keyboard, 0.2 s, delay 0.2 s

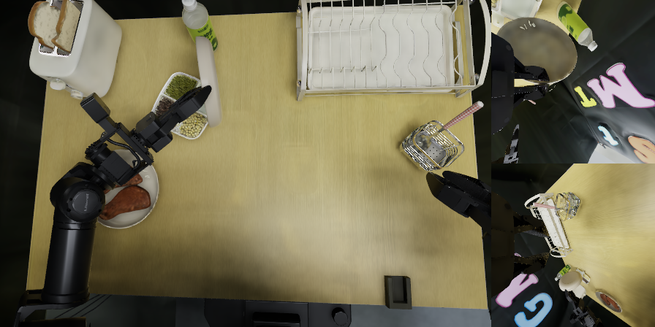R 290 585 44, -44 64 63, -86 -49 -9, 41. L -142 624 231, 78 1 63, 40 -78 -48, 5. Camera 854, -9 99 12, 100 9 0

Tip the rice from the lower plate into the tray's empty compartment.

L> a19 s3 i1 l6 x5
